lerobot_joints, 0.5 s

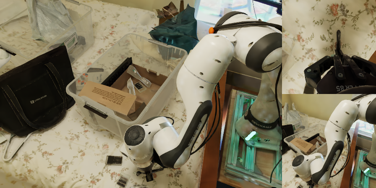R joints 28 35 15 -120 -11 143 17, 392 364 56, -13 -10 -99, -56 83 -1, 8. Camera 282 707 994, 25 -60 -76, -93 -38 -1
{"j1.pos": 27.7, "j2.pos": 34.9, "j3.pos": 14.6, "j4.pos": -119.5, "j5.pos": -11.4, "j6.pos": 142.8, "j7.pos": 16.8, "grip.pos": 9}

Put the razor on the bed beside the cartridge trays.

{"j1.pos": 29.0, "j2.pos": 39.3, "j3.pos": 13.3, "j4.pos": -117.4, "j5.pos": -12.5, "j6.pos": 146.5, "j7.pos": 17.8, "grip.pos": 0}
